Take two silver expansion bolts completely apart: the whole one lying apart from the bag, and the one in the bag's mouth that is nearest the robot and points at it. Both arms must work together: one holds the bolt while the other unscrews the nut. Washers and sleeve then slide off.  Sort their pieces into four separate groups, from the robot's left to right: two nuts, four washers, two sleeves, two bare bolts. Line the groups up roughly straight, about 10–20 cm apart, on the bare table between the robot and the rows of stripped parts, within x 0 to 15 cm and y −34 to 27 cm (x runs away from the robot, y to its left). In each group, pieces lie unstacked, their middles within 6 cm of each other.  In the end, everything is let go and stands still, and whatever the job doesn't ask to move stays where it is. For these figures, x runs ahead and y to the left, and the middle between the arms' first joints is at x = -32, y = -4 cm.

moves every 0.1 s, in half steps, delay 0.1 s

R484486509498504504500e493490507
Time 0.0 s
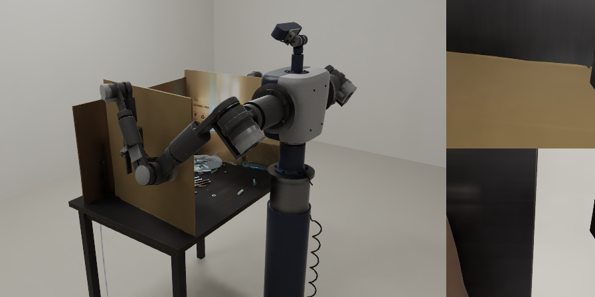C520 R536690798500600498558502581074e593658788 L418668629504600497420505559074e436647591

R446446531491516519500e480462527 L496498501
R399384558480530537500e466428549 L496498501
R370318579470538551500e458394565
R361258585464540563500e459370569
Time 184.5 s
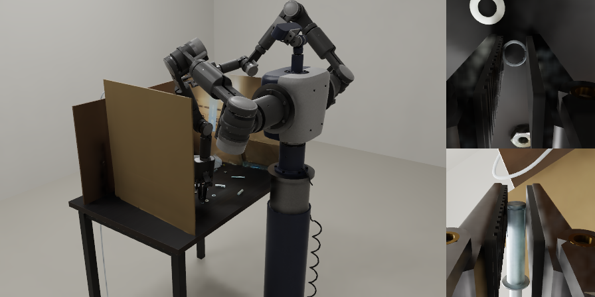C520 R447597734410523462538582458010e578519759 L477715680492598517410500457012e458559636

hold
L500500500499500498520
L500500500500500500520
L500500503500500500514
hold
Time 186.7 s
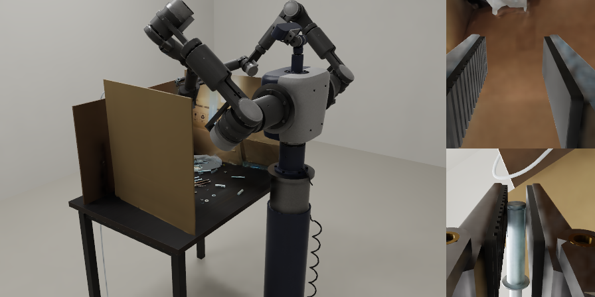C520 R447597734410523462538582458010e578519759 L454623716478572566416520450030e451528589

L496258501541498512500e517468387
L498306494533498508500e516476412
L501418494514500502500e508492460
L498484497
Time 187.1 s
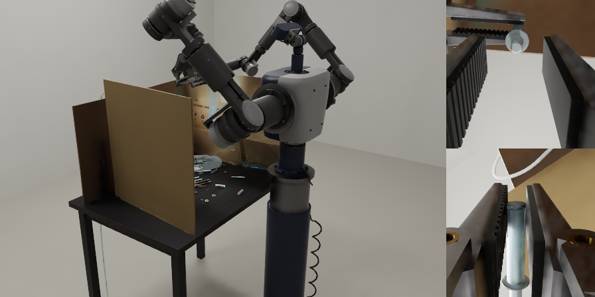C520 R447597734410523462538582458010e578519759 L453585716473554580415526455030e454522572

hold
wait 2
L492514523e496504522
L478542562e488516565
L479552567e486520574
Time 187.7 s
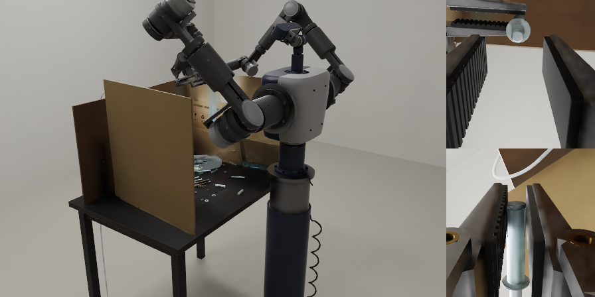C520 R447597734410523462538582458010e578519759 L452586720473553581414526455030e453522574

L490532534e494512539
L500512507
hold
hold
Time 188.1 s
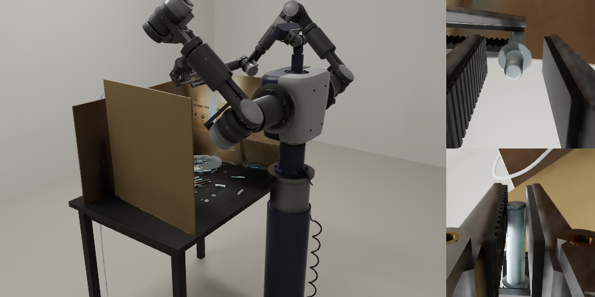C520 R447597734410523462538582458010e578519759 L450592726473553580415525455030e452525582

hold
L500500500500500500495
L500500500500500500495
L500500500500500500495
L500500500500500500495
L500500500500500500495
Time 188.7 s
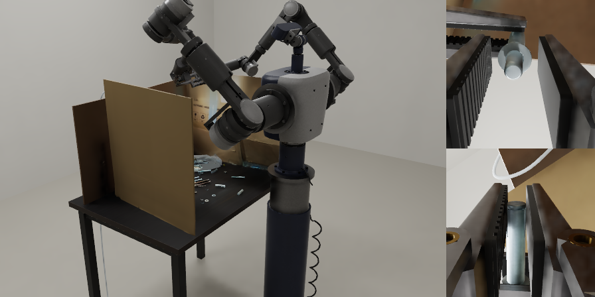C520 R447597734410523462538582458010e578519759 L450592726473553580415526455024e452525582

L500500500500500500495
L500500500500500500495
L500500500500500500495
L500500500500500500495
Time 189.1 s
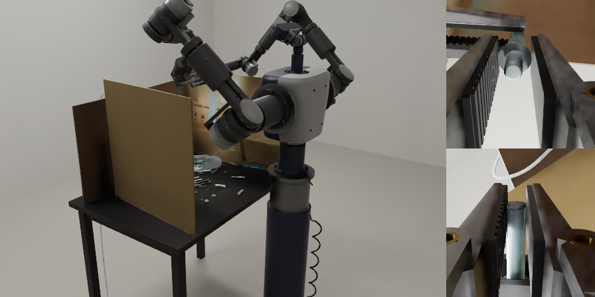C520 R447597734410523462538582458010e578519759 L450592726473553580415526455017e452525582

L500500500500500500495
L500500500500500500495
L500500500500500500495
L503494490500500500508
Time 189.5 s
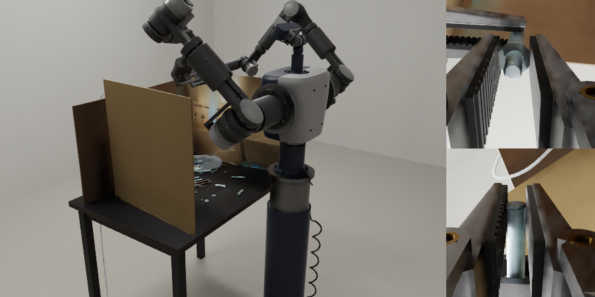C520 R447597734410523462538582458010e578519759 L450592726473553580415525455016e452525582

L506488481
L506484478
L505484479
L505484479
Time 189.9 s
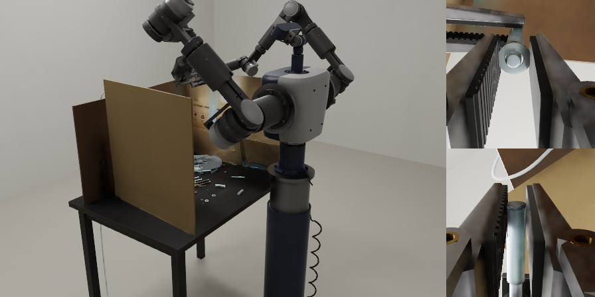C520 R447598734410523462539582458010e578519759 L451590723473554580415526454016e452524579

L506482478
L506484478
L506484481
L502490489
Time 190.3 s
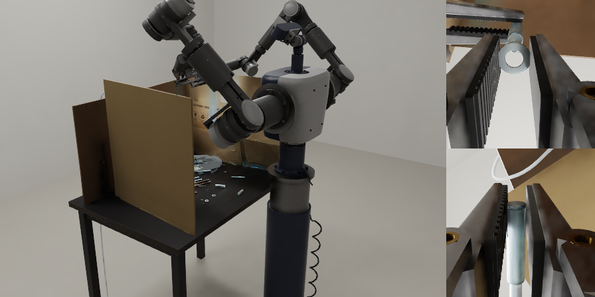C520 R447598734410523462539582458010e578519759 L452587718473554580415526454016e453523574

L500496497
hold
hold
L498538501494500499500e496504515
L497638502475500493500e490514559
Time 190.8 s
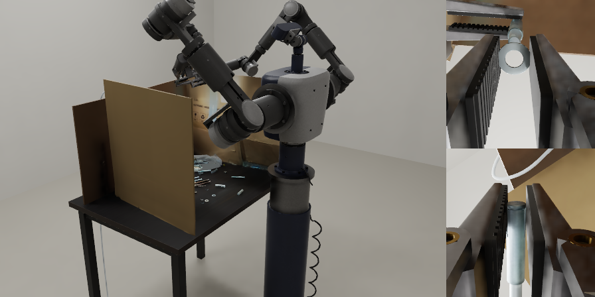C520 R447598734410523462539582458010e578519759 L453586718473554580415526454016e453523575

L502760489453498487500e484534615
L519846457440500484500e483558658
L519724462461502491500e491542600
L535730436457502491500e499558612
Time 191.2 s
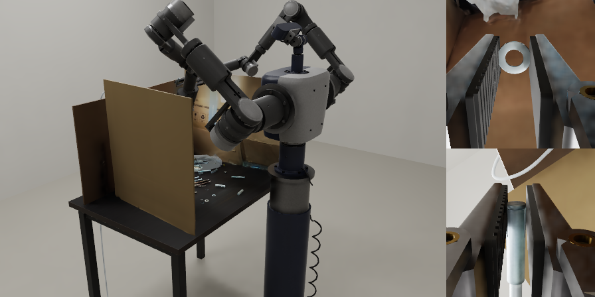C520 R447598734410523462539582458010e578519759 L454637713479577560417517447016e451530596

L557814388439506490500e508594659
L547712415459506495500e508568607
L554680404462508495500e517574596
L565708375455512495500e531594615
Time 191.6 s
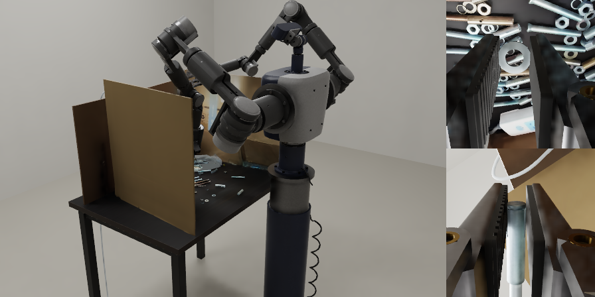C520 R447598734410523462539582458010e578519759 L462684695484593532416505446016e452544619

L569686377459514498500e537596606
L547608422474510499500e529562565
L524542468490504497500e513526525
L505510494
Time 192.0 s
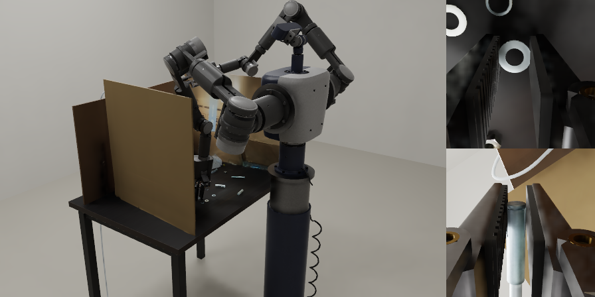C520 R447598734410523462539582458010e578519759 L473714676488599511412495452016e458559636

hold
hold
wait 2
R502500499500500500507 L499500498498500501516
L500500500498500501516
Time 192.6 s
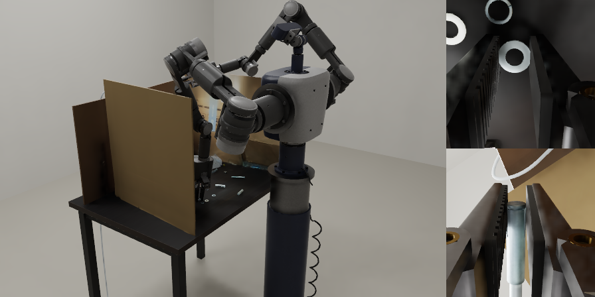C520 R447598734410523462539582458010e578519759 L473714675488599510412495452017e458559636

L501500502500500500512
hold
hold
hold
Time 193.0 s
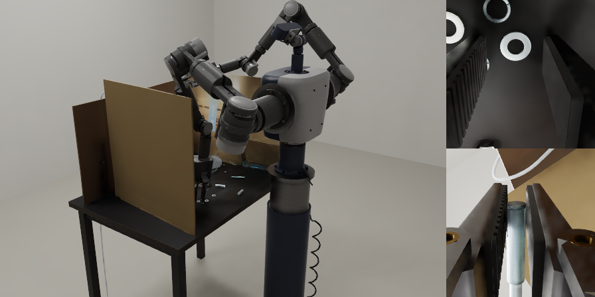C520 R447598735410523462539582458010e578519759 L473714675488599510412494452030e458558635

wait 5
L493482515506498501500e497486490
L471428553518494502500e481456457
L445350601533490501500e464420412
L424268638550486504500e463392369
L418192650563488509500e473380335
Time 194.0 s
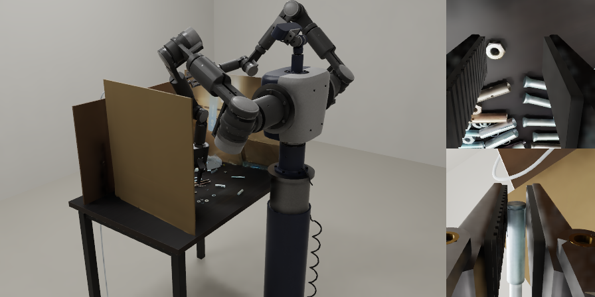C520 R447598735410523462539582458010e578519759 L466693690486596526415502448030e454549624

L451300587539494506500e487428393
L456268573545494507500e498436384
L462166577561498513500e504424337
L474266546541498510500e508450388
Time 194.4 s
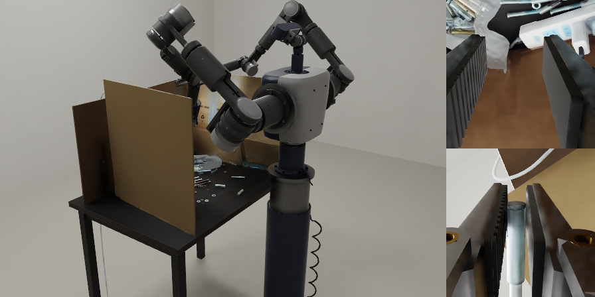C520 R447598735410523462538582458010e578519759 L456640711479579558416516448030e451531598

L488284518539498509500e511466399
L499254506543502511500e514470386
L500304497534502510500e514478409
L497418495515498504500e506492461
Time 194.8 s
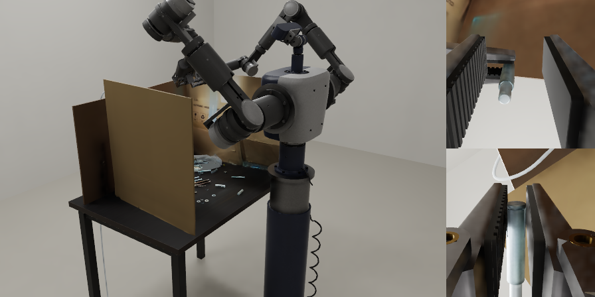C520 R447598735410523462538582458010e578519759 L454590716474556579414525454030e453523575

L500482497
hold
hold
hold
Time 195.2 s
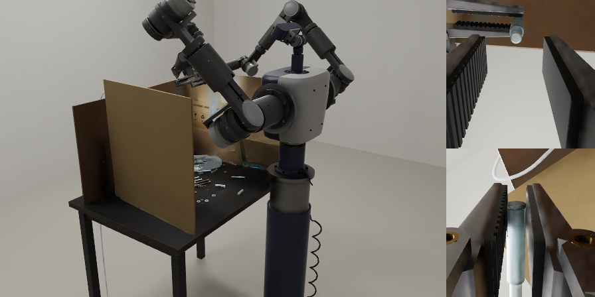C520 R447598735410523462539582458010e578519759 L453584716473553580415525455030e454522572

L489516525e493508527
L475546572e485520575
L476560579e485524585
L492540540e493514545
L501514509
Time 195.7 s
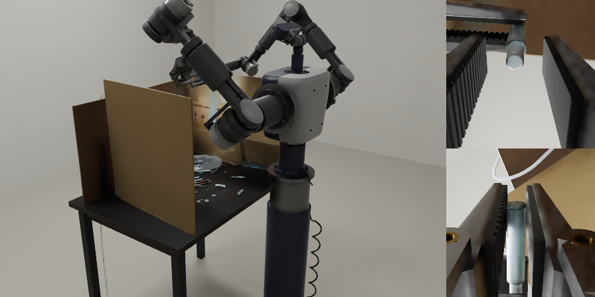C520 R447598735410523462538582458010e578519759 L450592727473553580415525455030e452525582

hold
hold
hold
L500500500500500500491
L500500500500500500491
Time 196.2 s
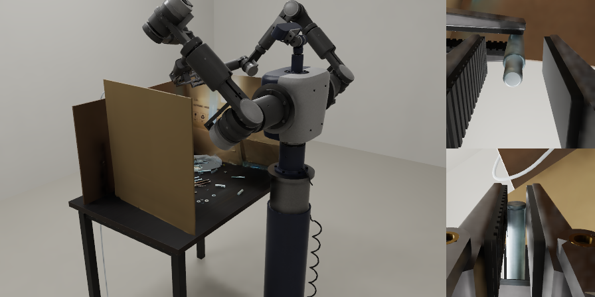C520 R447598735410523462538582458010e578519759 L450593728473553580415525455029e451525583

L500500500500500500482
L500500500500500500486
L500500500500500500488
L500500500500500500491
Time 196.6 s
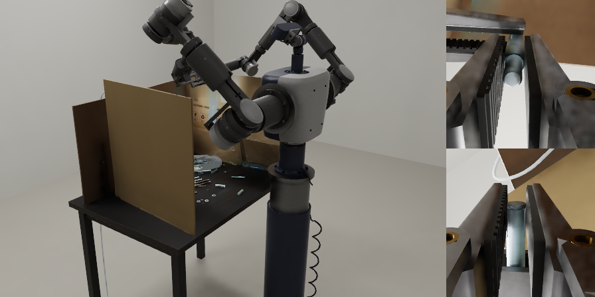C520 R447598735410523462539582458010e578519759 L450593728473553580415525455010e451525583

L500500500500500500495
L500500500500502500495
L503494490500500500495
L506488481
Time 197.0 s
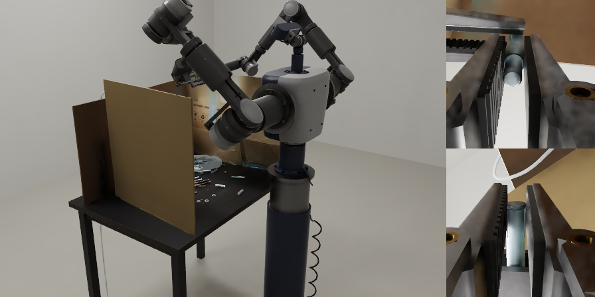C520 R447597734410523462538582458010e579518759 L450592727473553580414525455010e451525583

L508484477
L507482475
R499502506 L508482477
R500504510 L510482476
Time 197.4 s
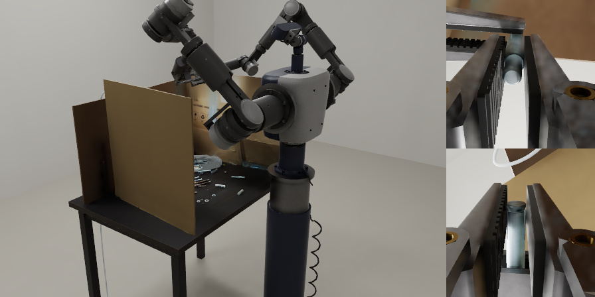C520 R447595731411521460538583459010e579518758 L450590723473553580415526454010e452524579

R499506513 L510484473
R499508513 L512482469
R498510514 L514482465
R499506508 L509480471
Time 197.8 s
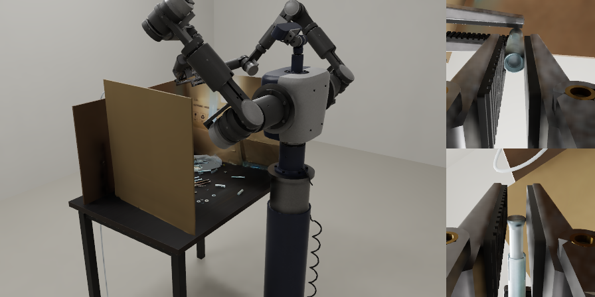C520 R447596733410522462538583459009e579518758 L452587719473554580415526454010e453523574

R500502503500500500507 L506482478
R500500500500500500507 L506482478e513488473
L506482478e515488472
L505482479
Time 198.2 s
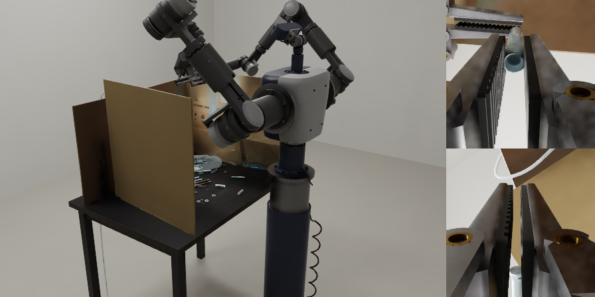C520 R447597734410522462538583459003e579518759 L454583714473553580415526454010e455521569

R500500500500500500496 L503490488
L500496497
hold
hold
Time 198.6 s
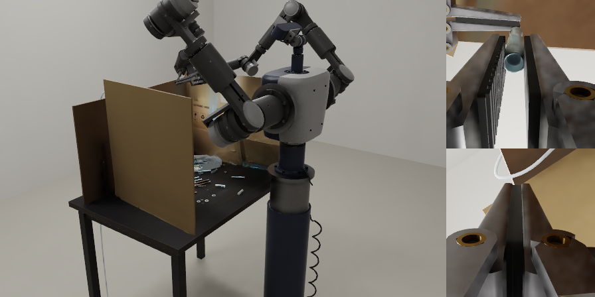C520 R447597734410522462538583459000e579518759 L455582711473553580415526454010e456520566

R503494490500500500530
R505488479500500500530
R505488479502500499525
R505488479502500499507
R505484477
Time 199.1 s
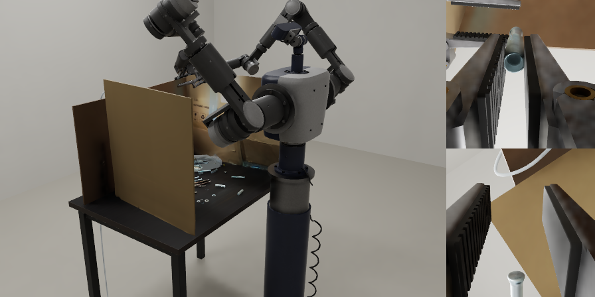C520 R448595732410523463538582458028e580517756 L455582711473553580415526454010e456520566

R506484474
R506484474
R503490483
R504490482
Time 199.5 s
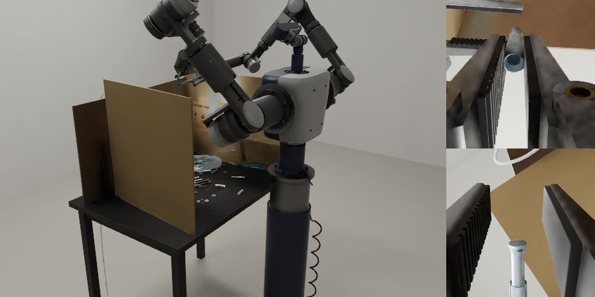C520 R449592728410523463538582458028e582514752 L455582711473553580415526454010e456520566

R505488477
R506484474e504488468
R504486478e502490469
R502494489
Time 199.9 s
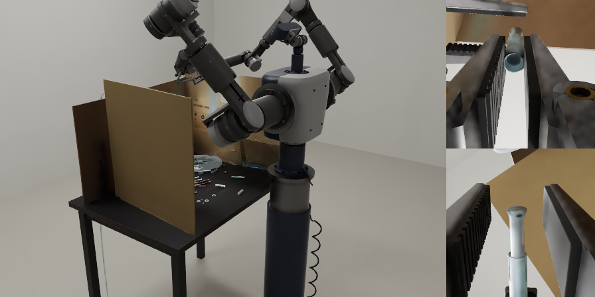C520 R450590723410523463539582458028e583512748 L455582711473553580415526454010e456520566

hold
hold
hold
R500500500500500500491
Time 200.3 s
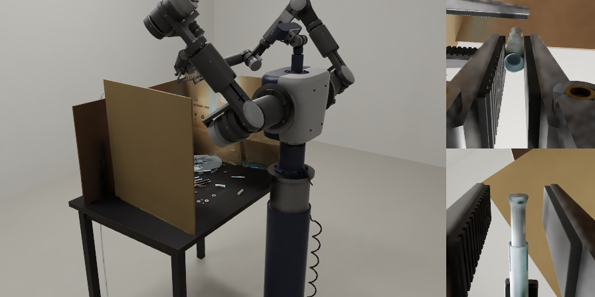C520 R450589722410523463538582458028e583511746 L455582711473553580415526454010e456520566

R500500500500500500491
R500500500500500500483
R500500500500500500486
R500500500500500500489
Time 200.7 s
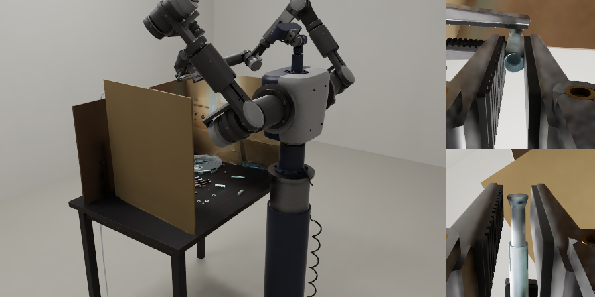C520 R450589722410523463538582458012e583511746 L455582711473553580415526454010e456520566

R500500500500500500492
R500500500500500500495
R500502500500500500495
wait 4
R497506510
R494512519
R494512519
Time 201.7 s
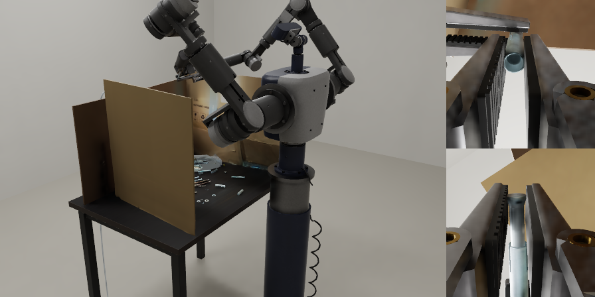C520 R450589722410523462538582458009e583512747 L455582711473553580415526454010e456520566

R496512518
R495516523
R494512519
R494510516
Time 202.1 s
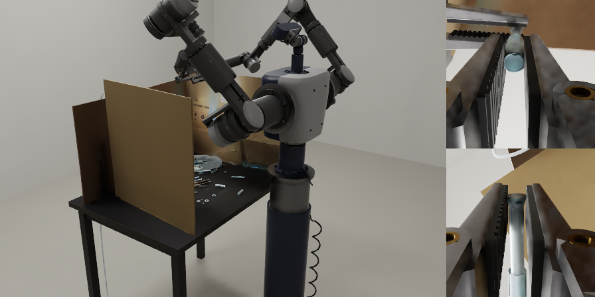C520 R448592726410523463539582458010e581514750 L455582711473553580415526454010e456520566

R496510515
R497508512
R497508512
R497504507e491504494
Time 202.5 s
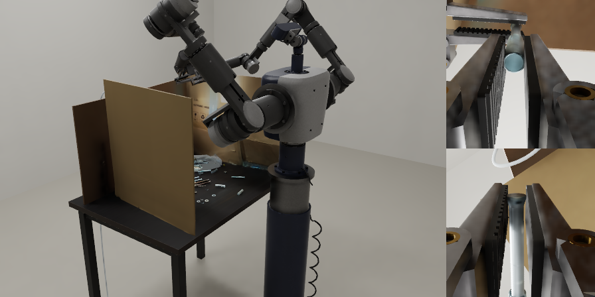C520 R448594729410523463539582458010e580515752 L455582711473554580415526454010e456520566

R497504507e491502491
R499506508
R497506507
R496504508
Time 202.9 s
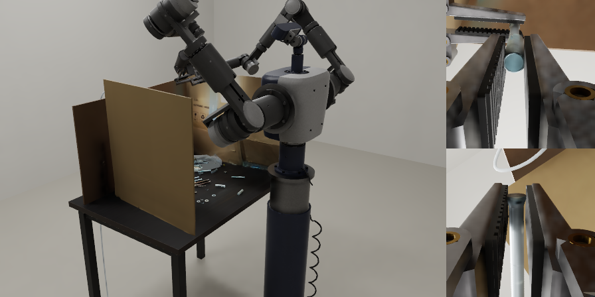C520 R447595731410523463538582458010e579516752 L455582711473554580415526454010e456520566

R497504507
R497504507
R497504507
R499502506
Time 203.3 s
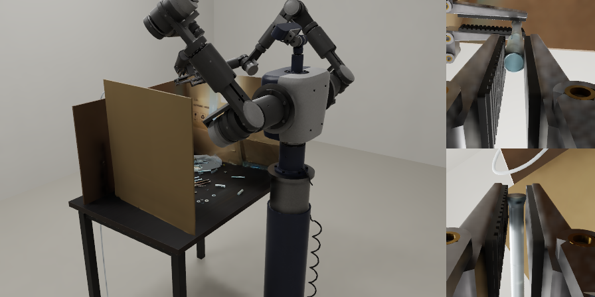C520 R447596731410523463539582459010e578516752 L455582711473554580415526454010e456520566

R499502506
R498502504
R498502504e491502491
R499502506e491502491
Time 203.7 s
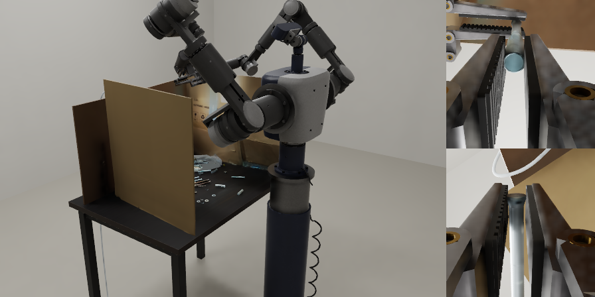C520 R446596733410523463538582458010e577517753 L455582711473554580415526454010e456520566

R499504506
R498502504
R498502504
R498502504
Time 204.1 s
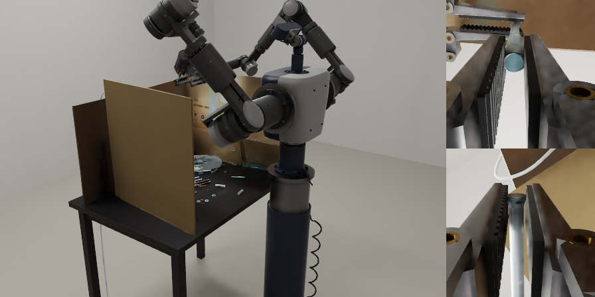C520 R446596734410523463538582458009e577517752 L455582711473554580415526454010e456520566

R498504504
R498502504
hold
hold
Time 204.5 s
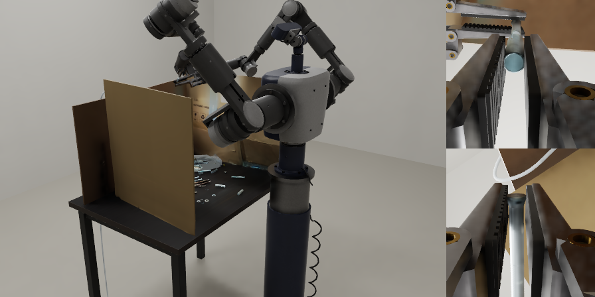C520 R446597734410523463538582458009e576518753 L455582711473554580415526454010e456520566

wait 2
R500514503498502497492e495504503
R497548510492508486492e486508498
R500594517483518470492e471516491
R507640520478526459492e461522486
R523676518474534447492e452530481
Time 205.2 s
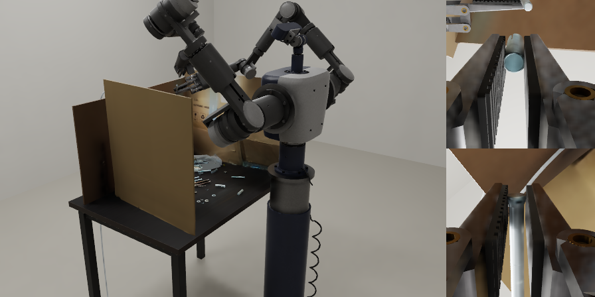C520 R445611738411534470545571447009e572520752 L455582711473554580415526454010e456520566

R549704517470542438492e445534475
R579716507471546435492e442540470
R610720495470550431492e441546469
R640712483473554428492e442548468
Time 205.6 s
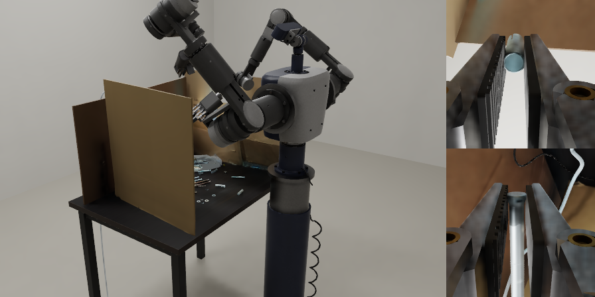C520 R458655743428568486546532417009e561527747 L455582711473554580415526454010e456520566

R663692474479554429492e446548465
R677664462481552432492e450548465
R681632457487548438492e458546466
R671600456492542444492e464540467
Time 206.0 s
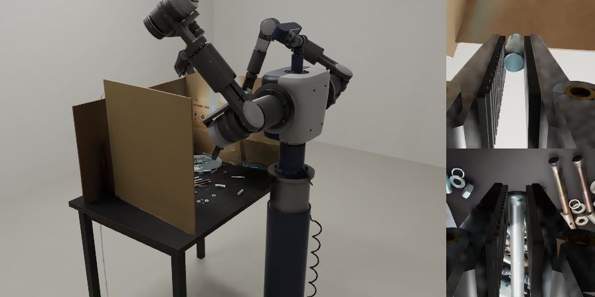C520 R494694738468594495513499401009e550537740 L455582711473554580415526454010e456520566

R646570459496534454492e472534471
R608542465497528465492e480526480
R564522479499512481492e489514488
R523508491498504494492e497506495
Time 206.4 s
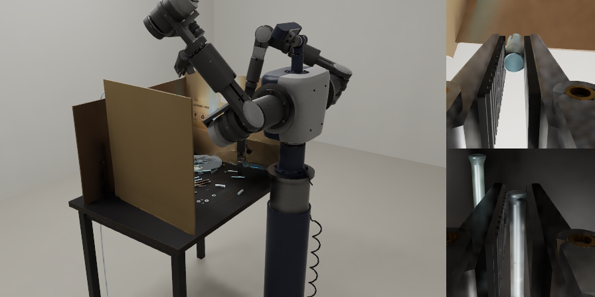C520 R522707731497600496488496401009e545543735 L455582711473554580415526454010e456520566

R506502498
hold
hold
hold
